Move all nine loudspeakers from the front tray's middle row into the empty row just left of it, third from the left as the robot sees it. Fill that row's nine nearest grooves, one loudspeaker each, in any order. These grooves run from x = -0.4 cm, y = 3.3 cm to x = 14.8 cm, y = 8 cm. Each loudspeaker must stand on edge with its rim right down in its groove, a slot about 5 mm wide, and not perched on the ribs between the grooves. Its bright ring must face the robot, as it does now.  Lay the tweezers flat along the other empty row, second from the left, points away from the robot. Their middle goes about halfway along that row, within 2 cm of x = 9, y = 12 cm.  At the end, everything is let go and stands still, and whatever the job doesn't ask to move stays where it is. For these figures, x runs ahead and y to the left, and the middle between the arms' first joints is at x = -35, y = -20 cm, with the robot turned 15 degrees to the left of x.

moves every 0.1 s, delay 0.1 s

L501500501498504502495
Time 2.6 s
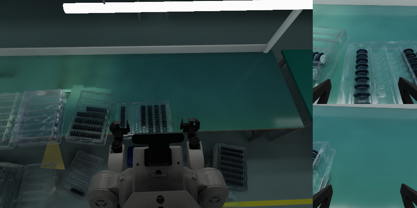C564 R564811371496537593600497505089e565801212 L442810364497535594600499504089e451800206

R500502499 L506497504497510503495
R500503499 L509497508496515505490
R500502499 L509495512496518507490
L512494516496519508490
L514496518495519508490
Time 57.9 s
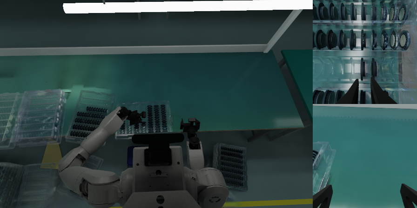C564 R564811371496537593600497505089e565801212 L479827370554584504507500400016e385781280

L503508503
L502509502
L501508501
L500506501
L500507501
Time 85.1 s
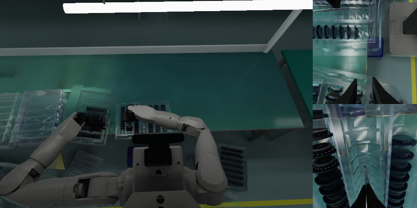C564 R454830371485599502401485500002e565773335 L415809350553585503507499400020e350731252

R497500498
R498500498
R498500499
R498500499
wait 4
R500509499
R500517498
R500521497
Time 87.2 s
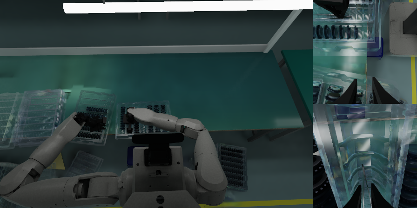C564 R454839370486599502401486500013e564775334 L415809350553585503507499400020e350731252

hold
R500494500
R500488501
R501474501500500500511
R500462502500500500511
R503456503501500501506
R508458501
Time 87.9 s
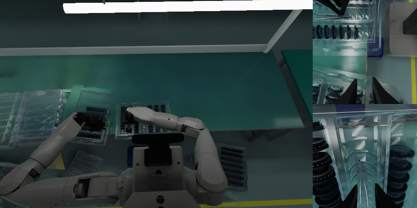C564 R453827369485599501401485499023e566773335 L415809350553585503507499400020e350731252

R515470493
R518479489
R513490493
R507497499e507493504
R503501502e503494505
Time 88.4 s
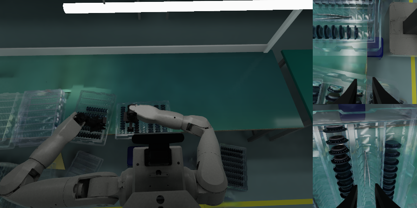C564 R458817365485599502401485499023e571770337 L415809350553585503507499400020e350731252

R502499502
R502498503
R502498503
R502499502
hold
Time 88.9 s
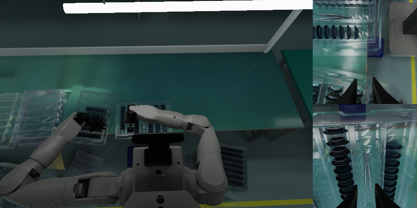C564 R459817365485599502401485499023e572769338 L415809350553585503507499400020e350731252

hold
hold
hold
hold
hold
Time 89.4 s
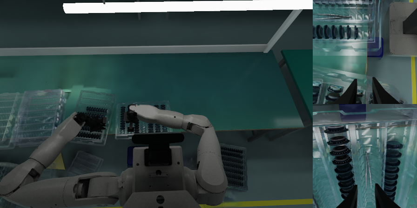C564 R459817365485599502401485499023e572769338 L415809350553585503507499400020e350731252

hold
hold
hold
hold
hold
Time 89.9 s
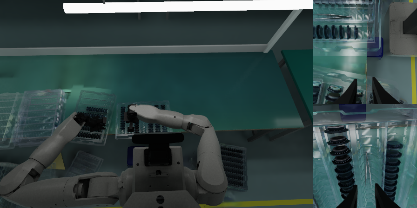C564 R459817365485599502401485499023e572769338 L415809350553585503507499400020e350731252

hold
hold
hold
hold
hold
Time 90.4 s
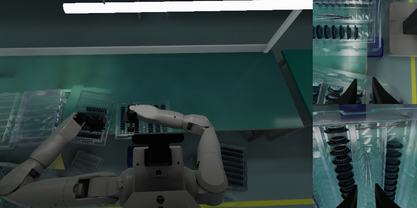C564 R459817365485599502401485499023e572769338 L415809350553585503507499400020e350731252

done
